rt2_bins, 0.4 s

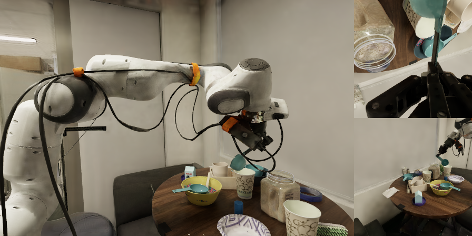R 720 -106 256, 51 42 -75, -11 90 43, 4. Camera 181 -563 406, 43 90 -6, 90 -43 -2

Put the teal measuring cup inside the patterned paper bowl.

0 108 92 104 145 131 109 255
